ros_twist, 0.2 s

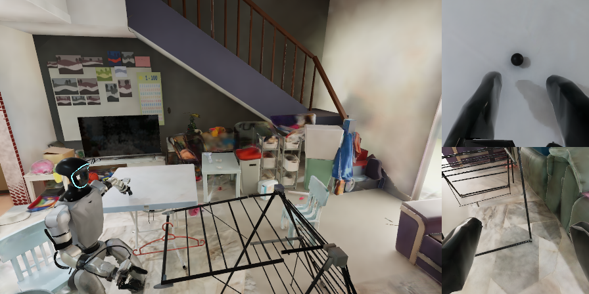R 389 -168 15, 95 10 -31, 7 -99 -10, 72. L -76 515 35, -2 63 -78, 100 4 1, 37. Camera 880 -881 907, -15 94 -31, 99 16 0

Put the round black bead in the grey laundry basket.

right_twist: {linear: {x: 0.000, y: 0.000, z: 0.000}, angular: {x: 0.00, y: 0.00, z: 0.00}}
right_gripper: {position: 0.072}
left_twist: {linear: {x: -0.002, y: 0.000, z: 0.000}, angular: {x: 0.00, y: 0.00, z: 0.00}}
left_gripper: {position: 0.036}
